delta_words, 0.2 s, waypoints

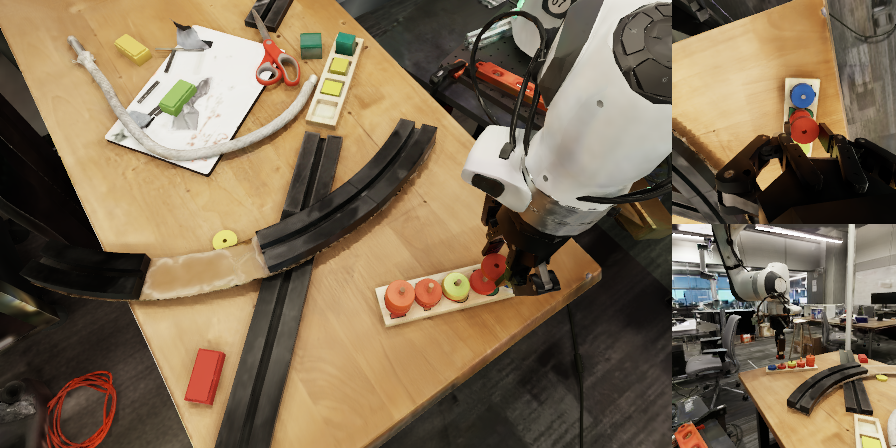R 206 535 213, 2 100 -1, 23 -2 -97, 36. Camera 606, -1 89 45, 100 1 0

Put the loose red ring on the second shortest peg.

R left 3 down 16 near 3 tipaway 1 ccw 1 tipleft 1 close 36
